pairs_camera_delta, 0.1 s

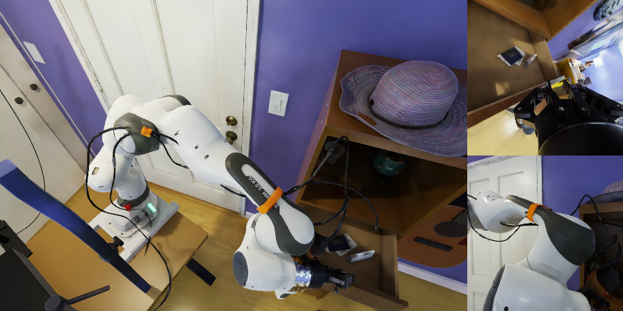R 312 336 689, 87 25 42, 45 -7 -89, 36. Camera 404, 0 -65 -76

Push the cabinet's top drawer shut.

position x=-40 y=+25 z=-1 rotation rx=-14.6 ry=-4.3 rz=-13.7 grip=+1
